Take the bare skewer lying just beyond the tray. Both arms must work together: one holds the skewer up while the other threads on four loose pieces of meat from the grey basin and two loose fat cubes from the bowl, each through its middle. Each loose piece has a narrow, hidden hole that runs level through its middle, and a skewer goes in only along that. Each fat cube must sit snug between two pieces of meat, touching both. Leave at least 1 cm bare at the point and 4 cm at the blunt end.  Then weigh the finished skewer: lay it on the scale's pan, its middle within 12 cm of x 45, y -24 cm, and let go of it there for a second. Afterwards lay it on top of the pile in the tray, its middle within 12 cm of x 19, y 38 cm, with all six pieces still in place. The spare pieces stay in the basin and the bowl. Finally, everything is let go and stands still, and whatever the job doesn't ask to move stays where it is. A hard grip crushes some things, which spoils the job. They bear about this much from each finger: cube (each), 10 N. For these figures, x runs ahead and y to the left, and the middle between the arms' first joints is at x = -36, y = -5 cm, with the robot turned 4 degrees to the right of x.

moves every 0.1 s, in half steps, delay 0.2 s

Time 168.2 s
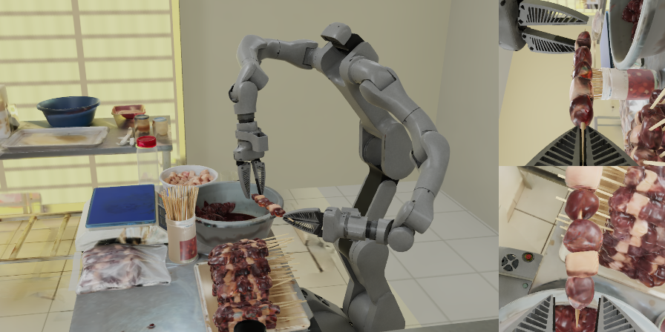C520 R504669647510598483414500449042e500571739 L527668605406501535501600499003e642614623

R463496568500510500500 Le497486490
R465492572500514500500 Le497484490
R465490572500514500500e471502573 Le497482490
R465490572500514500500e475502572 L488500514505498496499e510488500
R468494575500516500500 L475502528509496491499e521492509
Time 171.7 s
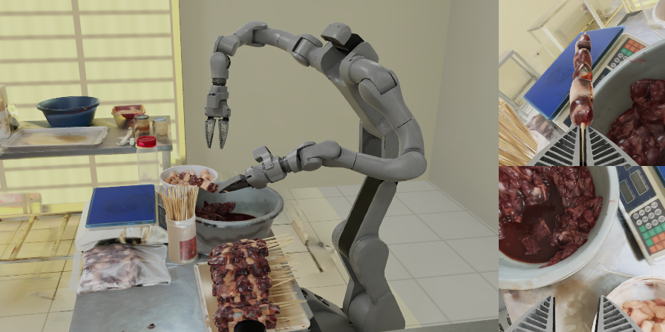C520 R466659748494597475403500524042e508565833 L473673670412545517543558570003e632639640

R502502506e507480503 L448506530515490489499
R504502505e506472501 L435504532518488487499
R488484494 L456498514510492493499
R492492496 L454498511511492495499
L444514521517488490499
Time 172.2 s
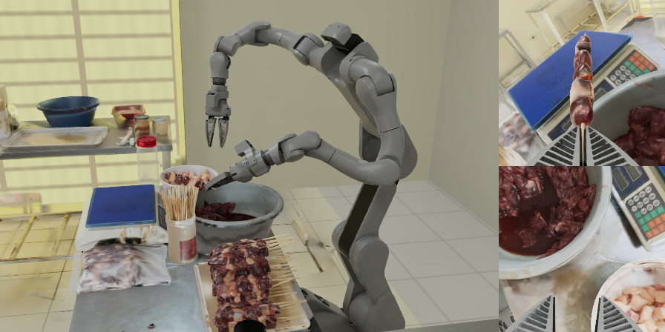C520 R466660752494597475404501527042e512565836 L461674678415550517542545579003e612647645

R502504503e504474499 L430512526519486489499
R502502503e504468499 L453504514513492493499
R485484493 L453504507512492496499
L441518508517488493499
R502504503 L429522511519486492499
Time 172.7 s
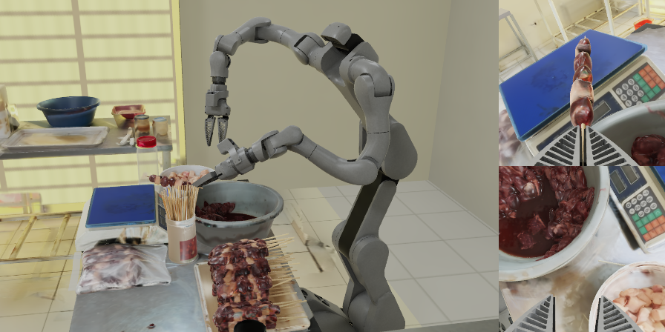C520 R465659752493597475404501527042e512561836 L449676682417554516537532587003e596650652

R502504503e504470499 L451510508513490493499
Re506466498 L452510505513490493499
R489488495 L440520502515488494499
L435522505517488493499
R504504505 L453510507512492496499
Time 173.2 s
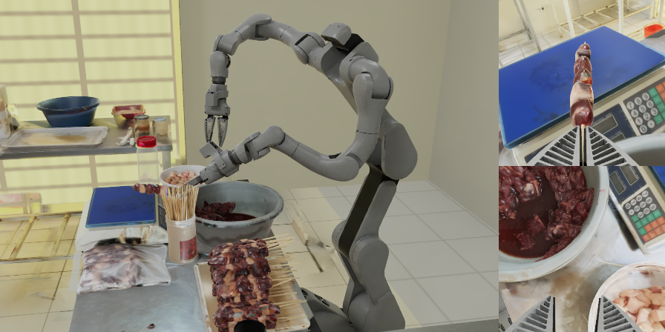C520 R465659751493596475404501527042e513558835 L437681684419557515531520593003e584650659

R502504503 L460504506509494499499
Re503476498 L462510505510494497499
Re503476498 L462508505510494497499
R494494499 L469506505506496498499
L476504505504496499499
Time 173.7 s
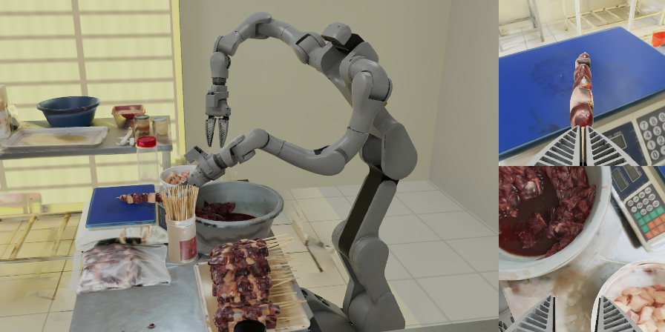C520 R466660752494597475404502528042e513556835 L425686684420559514523508597003e573647665

R502502503 L482504503504496499499
R502502503 L485504503504498499499e484490494
L485502503503498498499e485490489
L486502498
L490504500503498498499
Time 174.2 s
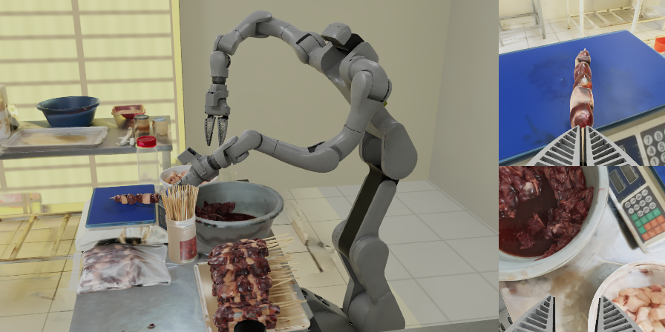C520 R465659752493597475404501527042e513555835 L419687684420559514519502598003e568645667

L490506503
L492504503
L497500502
hold
hold
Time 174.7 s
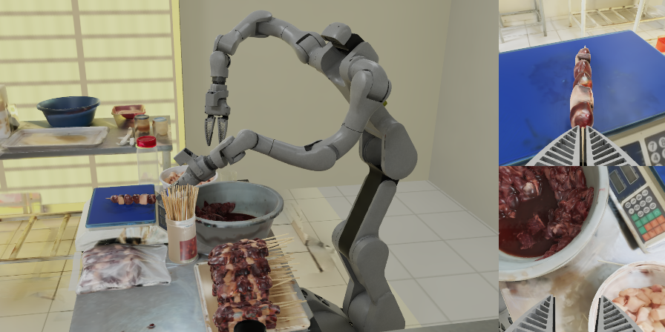C520 R465659752493597475404501527042e513554835 L417688684421560514518501598003e565643666

hold
L498504501
L500510500
L500514500502500499499
L502514499
L503514500500500497499
L503514500e497496485
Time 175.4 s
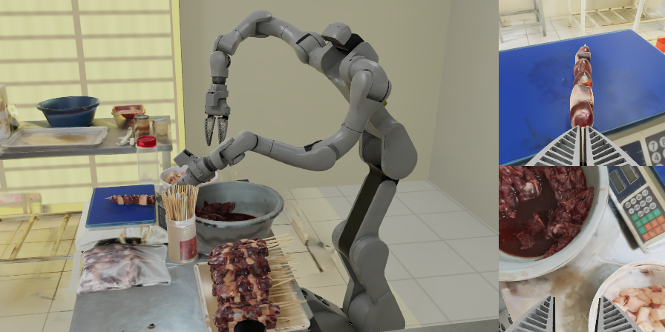C520 R465659752493597475404501527042e513554835 L416689684421560514518500598003e565643666

L502512499e497496482
L503512493
L502512496499500498499
L502510499
L500508500
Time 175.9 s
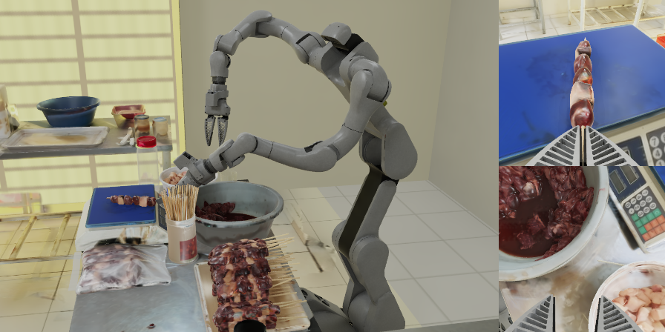C520 R465659752493597475404501527042e513554835 L417692684422560515518500598003e565643664

L500506500
hold
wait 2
L501502502499500498529
L501502502499500498529
L502502499502500499520
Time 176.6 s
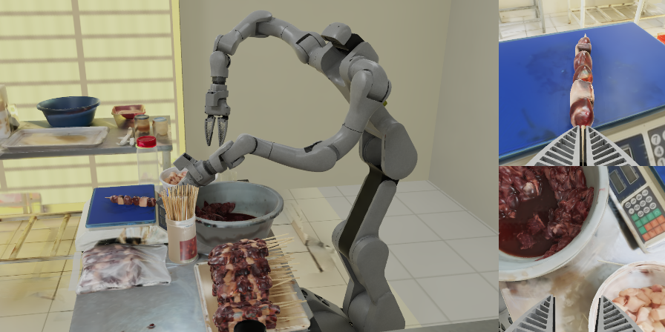C520 R465659752493597475404501527042e513554835 L417693684422561515518500598007e565643664

hold
hold
hold
hold
hold
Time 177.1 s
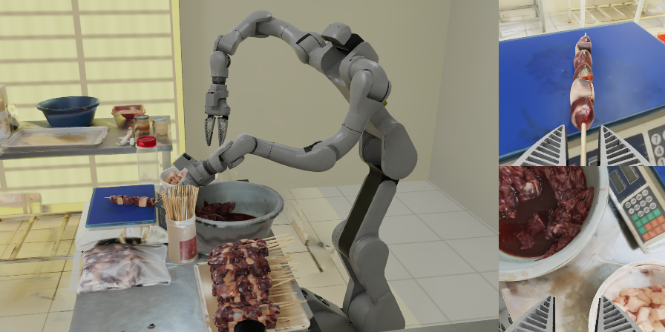C520 R465659752493597475404501527042e513554835 L417693684422561515518499598030e565642664

hold
hold
hold
hold
hold
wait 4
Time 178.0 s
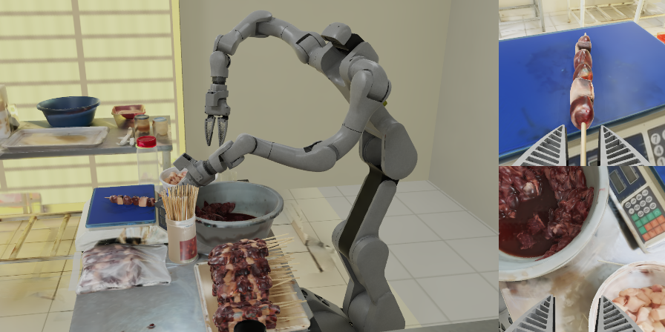C520 R465659752493597475404501527042e513554835 L417693684422561515518499598030e565642664

hold
hold
hold
hold
L498500501497502500500
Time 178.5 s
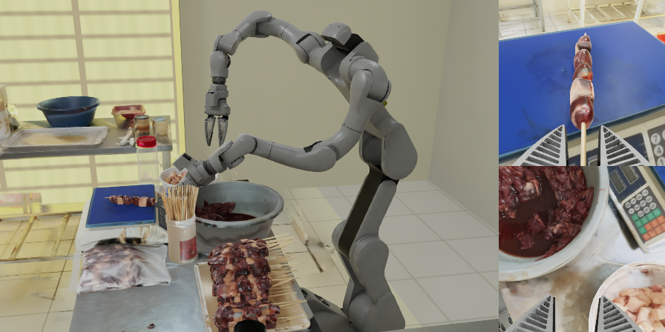C520 R465659752493597475404501527042e513554835 L417693684422561515518499598030e565642664

L496500501
L496500501497502500470
L498500501498500501470
L498500501498500501490
hold
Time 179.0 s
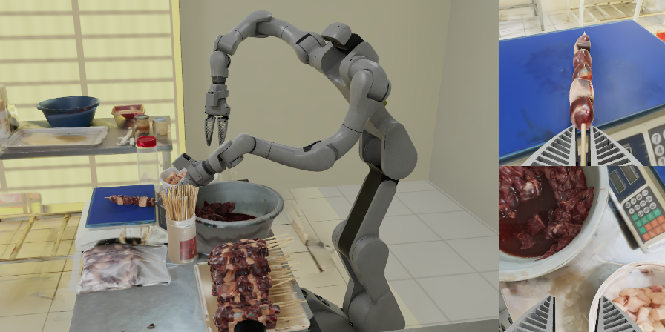C520 R465659752493597475404501527042e513554835 L416693684423562515519500598007e564642664

hold
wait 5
L504478499501500509499
L510458497504500516499
L515440494504500516499
L519432496503500515499
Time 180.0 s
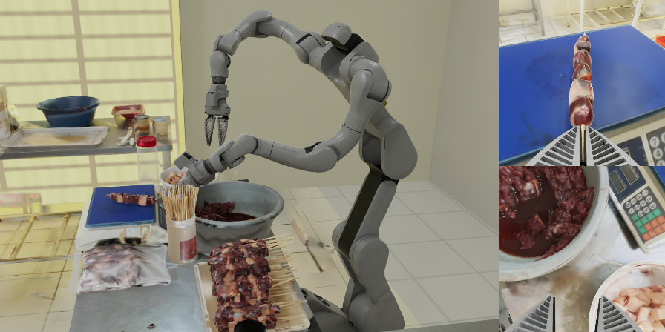C520 R465659752493597475404501527042e513554835 L416690684420558515519501598003e566643664

L513458498503500508499
L509492499
hold
hold
hold
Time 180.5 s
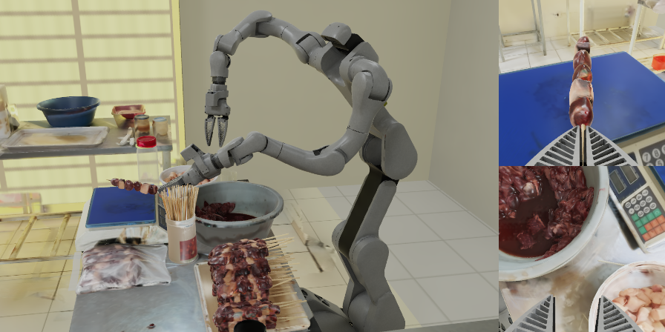C520 R465659752493597475404501527042e513554835 L419680684416551516519501598003e573647664

L530494498502506499499
L556490496500510500499
L571494489499512498499
L576496492498514497499
L576494490498514497499
L551498493499508498499
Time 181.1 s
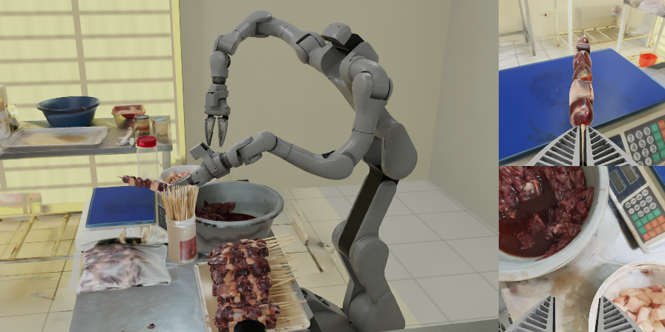C520 R465659752493597475404501527042e513554835 L430678684417551523527500596003e580648659

L550500491499508498499
L565494495500512497499
L575494491499512498499
L550498494499508498499
L550500491499508498499
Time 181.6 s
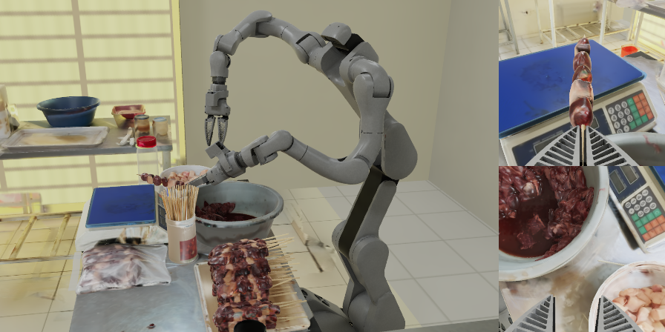C520 R465659752493597475404501527042e513554835 L445676682421553531536500593003e592649651

L563492484499512498499
L572494483499512498499
L547496491499508498499
L547498486499508498499
L557492474500510500499
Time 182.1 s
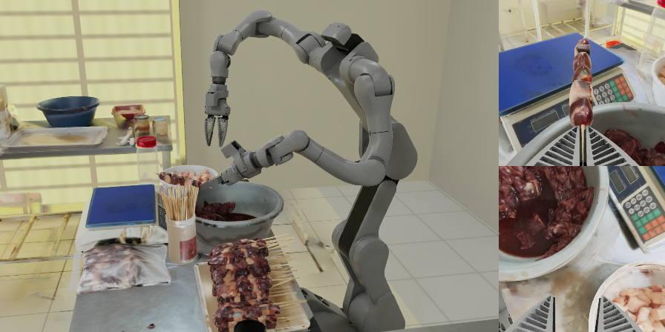C520 R465659752493597475404501527042e513554835 L460674679424554537544500590003e604647644

L565494468500510500499
L546500482499506498499
L541502478497506500499
L550496464500506500499
L557498456500506500499
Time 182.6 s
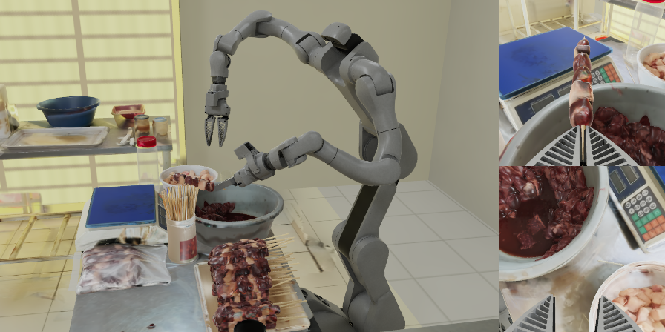C520 R465659752493597475404501527042e513554835 L472673672427554542550500587003e615643639

L540500476
L535502473
L540496456500504500499
L547500446
L532504465e533472481
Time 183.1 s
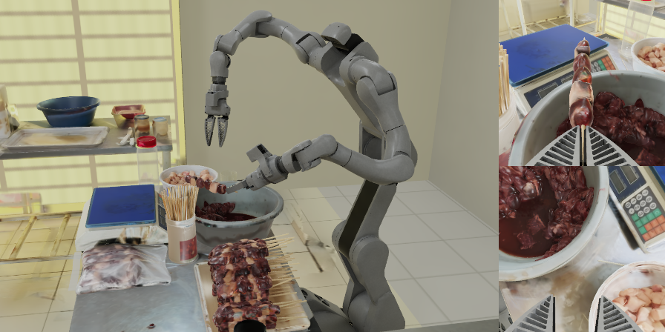C520 R465659752493597475404501527042e513554835 L483671662428554544553500585003e625639636

L533506467500504500499e532466477
L540504446
L546506440
L532504465
L532504465502502499499e525462477
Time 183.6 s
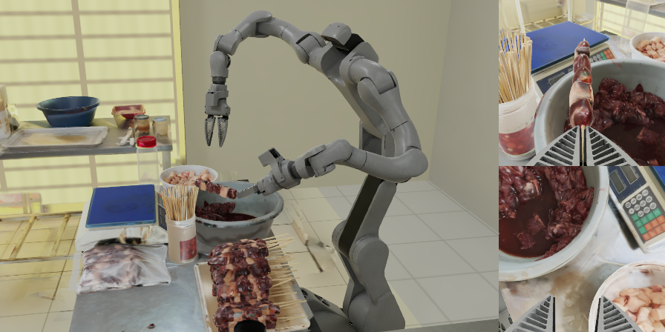C520 R465659752493597475404501527042e513554835 L493671650429554545554501584003e634632632

L539500452e531450471
L546506437499502498499
L532506462
L529504462e517462483
L538500450500502500499e522450476
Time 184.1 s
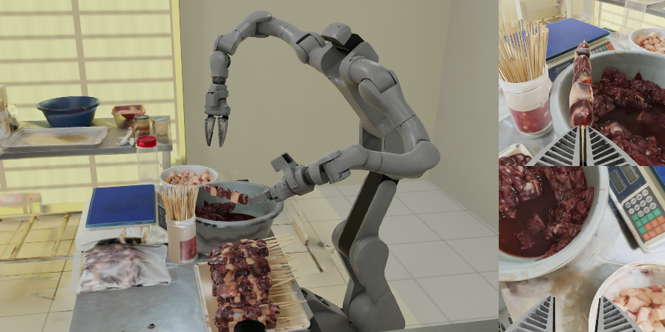C520 R465659752493597475404501527042e513554835 L502671639430554547556500583003e641624629

L546506437
L531504461
L528504460500496500499e517464490
L533502447500492500499e525456490
L543510437499492498499
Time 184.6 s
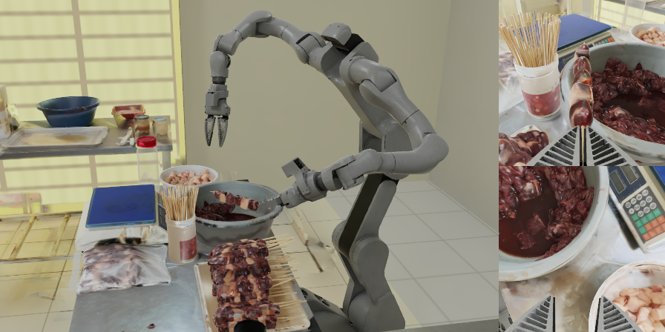C520 R465659752493597475404501527042e513554835 L510670627430553547556500583003e645616626

L530508459
L523510456502482499499
L523510439500468500499e544480523
L521514458502476499499e536476516
L519522472502476496499
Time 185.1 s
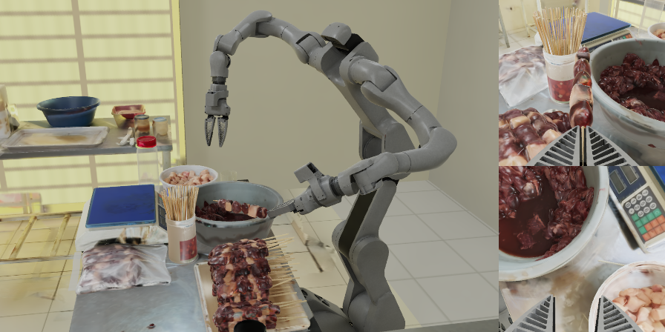C520 R465659752493597475404501527042e513554835 L516670613424553538546501589003e651611628

L508514463499466498499
L509518464502460499499
L509518464502460499499
L508510480502478499499
L506506484502480499499
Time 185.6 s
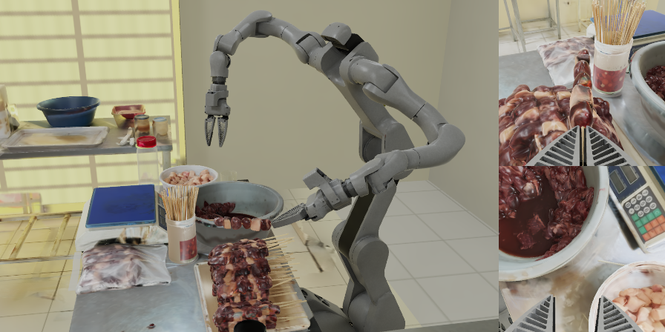C520 R465659752493597475404501527042e513554835 L519675602417554514518501598003e660611636

L503508473500474500499
L505510477502476499499
L503506490502488499499
L500502493501490502499
L499502488501488502499
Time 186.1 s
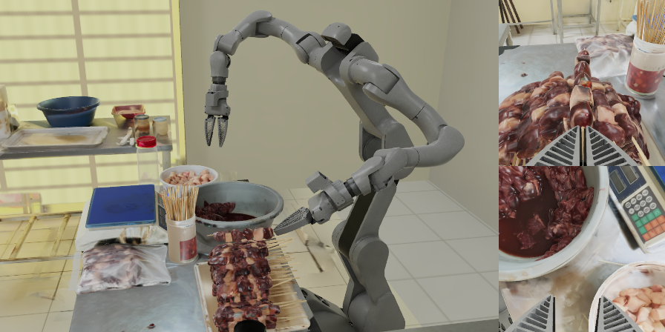C520 R465659752493597475404501527042e513554835 L521677596417555498498501600003e663616643

L500504490500488500499
L499502491500488500499
L499504491500488500499
L499504491500490500499
L500502493501490502499
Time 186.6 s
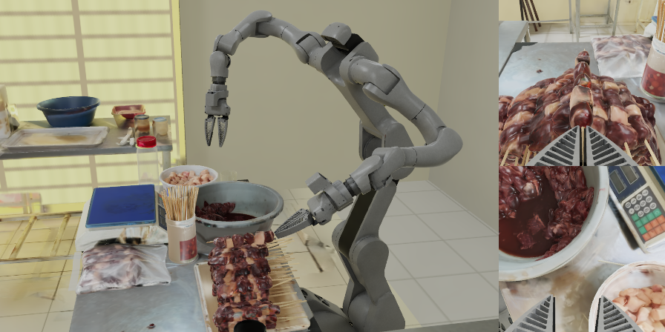C520 R465659752493597475404501527042e513554835 L521678593417555489488501599003e664618646

L499500496
hold
hold
hold
L498504501500500503499
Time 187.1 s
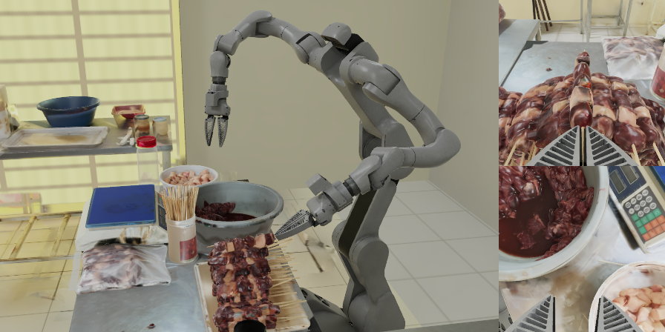C520 R465659752493597475404501527042e513554835 L521678592418555485482501598003e664620648

L498508501499500506499
L502512499499500506499
L503512498501500504499
L503512498499500506499
L503512498497500507499
L503514498499500506499
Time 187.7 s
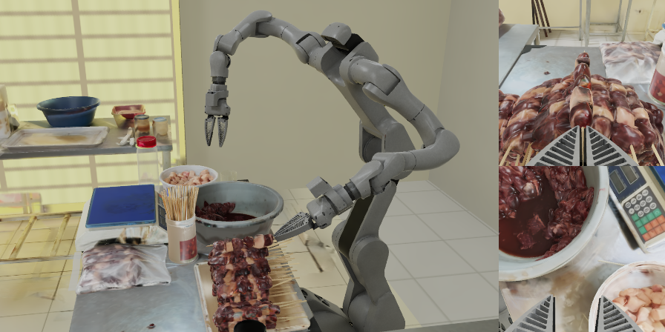C520 R465659752493597475404501527042e513554835 L521680593416552485483499598003e664621650

L505514496
L503514498500500503499
L502508499
L503508498
L503510498
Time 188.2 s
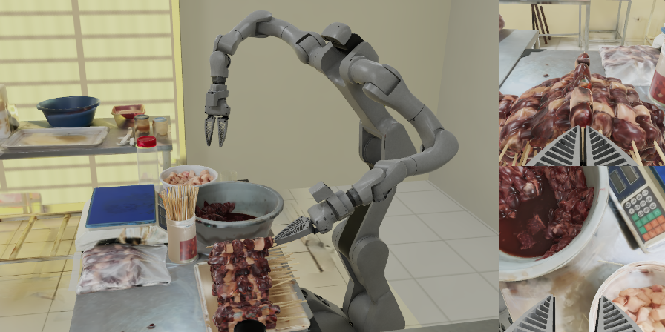C520 R465659752493597475404501527042e513554835 L521683593413548485483499598003e664623653

L502508499
L500500500
hold
hold
hold
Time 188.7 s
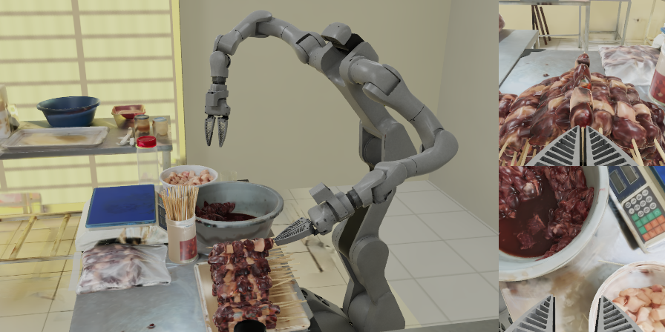C520 R465659752493597475404501527042e513554835 L521683593413547485483499599003e664623653

hold
L502502499500500500529
L502502499500500500529
L502502499500500500519
hold
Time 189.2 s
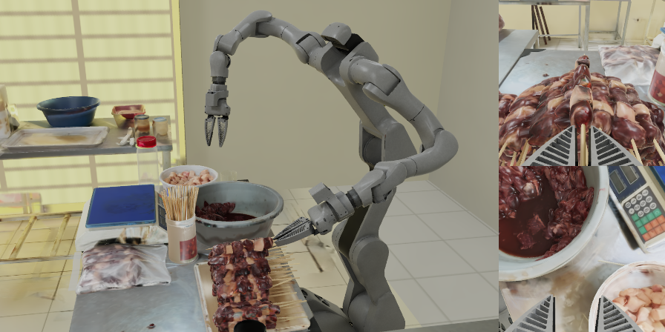C520 R465659752493597475404501527042e513554835 L521683593413547485483499599020e664623653

hold
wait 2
L528474505
L556448509
L568446520
L571450523
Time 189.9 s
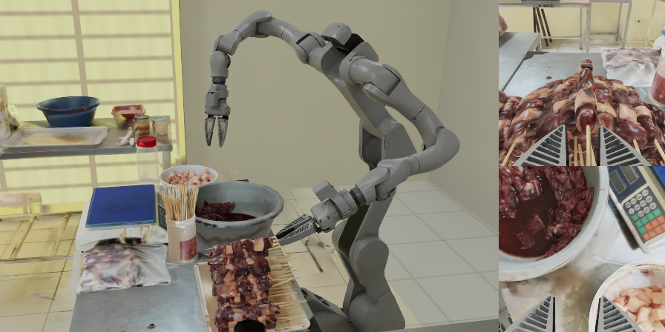C520 R465659752493597475404501527042e513554835 L524679592413547484483500598030e666621655

L543474518
L515498514
L501502509
L499502506
L499502506
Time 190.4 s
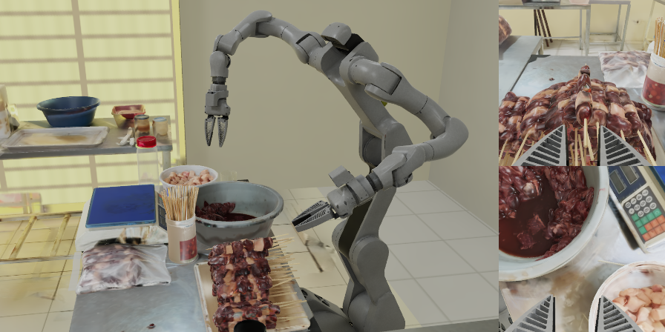C520 R465659752493597475404501527042e513554835 L535671594413547485483500598030e674613661

L499502506
L501502504
L500500503
hold
hold
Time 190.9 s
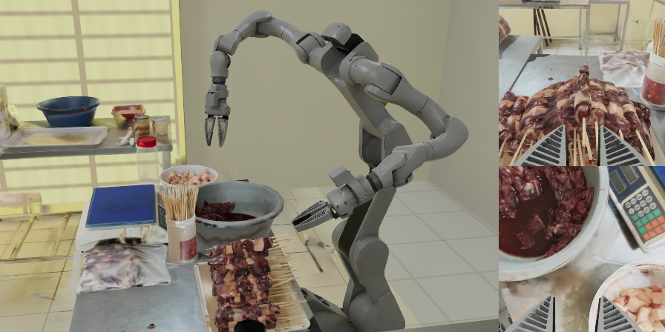C520 R465659752493597475404501527042e513554835 L535671595413547485483499598030e674613661

hold
hold
hold
hold
hold
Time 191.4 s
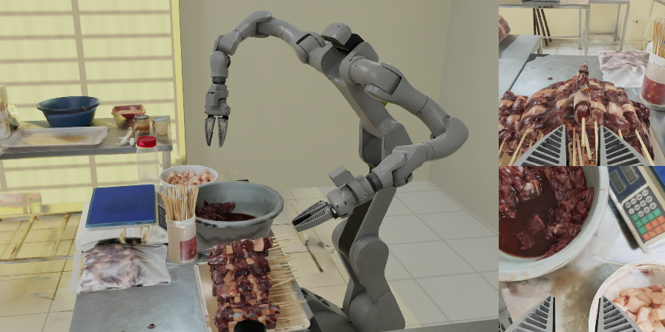C520 R465659752493597475404501527042e513554835 L535671595413547485483499599030e674613661

hold
hold
hold
hold
hold
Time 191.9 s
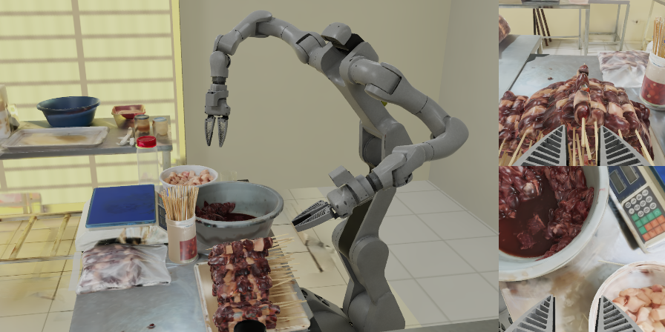C520 R465659752493597475404501527042e513554835 L535671595413547485483499599030e674613661

done
